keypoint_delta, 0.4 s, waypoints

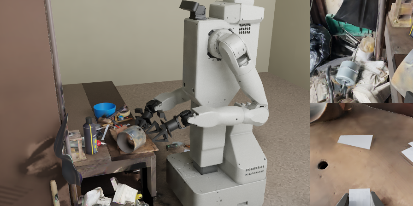R -106 863 1868, -44 46 -77, -83 11 54, 20. L -19 745 1553, -88 35 -31, -34 -1 94, 90. Camera 882, 0 34 94, 100 0 0

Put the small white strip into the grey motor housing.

R517470456494502504502501499
